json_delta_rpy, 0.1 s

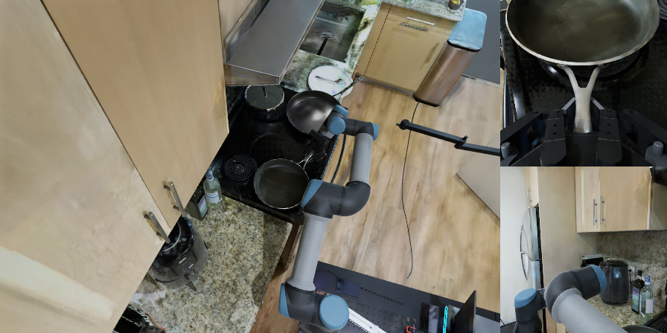R 430 -599 103, 13 63 -76, 98 -20 0, 16. Camera 152 326 1603, 29 -42 -86, -82 -57 0

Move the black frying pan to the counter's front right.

{"arm": {"position": {"x": 0.1, "y": 0.1, "z": 1.4}, "grip": 0.00}}
